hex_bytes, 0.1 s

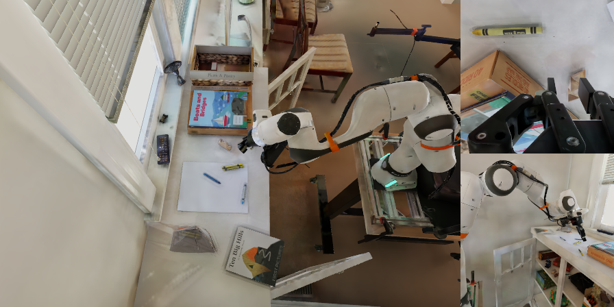R 59 950 541, -35 88 31, -61 4 -79, 30. Camera 1024, 0 89 46, 100 -1 0

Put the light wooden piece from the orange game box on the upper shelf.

7C58208367EE7B57F86F4
